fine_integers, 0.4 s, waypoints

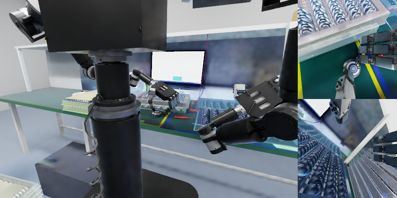R 344 -467 205, 94 -1 -35, 1 100 0, 114, tips -112 -40 144, -161 -174 131, -137 -196 130, -109 -214 123. L 384 0 36, 23 38 -90, 43 -87 -25, 49, tips -111 63 133, -111 116 130, -88 136 134, -66 157 126. Camera -409 -269 353, 88 38 -28, 39 -92 -1
34432,-46678,20486,67,19246,-85,11400,-11188,-4039,14413,-16150,-17369,13054,-13670,-19627,13027,-10946,-21449,12294,38445,28,3638,-27183,-5631,-4382,4860,-11059,6296,13285,-11133,11578,12997,-8789,13649,13384,-6575,15694,12637

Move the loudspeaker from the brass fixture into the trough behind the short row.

34443,-46435,20548,73,19244,-75,11400,-11176,-4039,14414,-16077,-17289,13093,-13656,-19611,13036,-10904,-21396,12319,38474,16,3459,-27265,-5673,-4440,2160,-11176,6746,12943,-10731,10967,12227,-7017,11196,12300,-4907,13230,11703
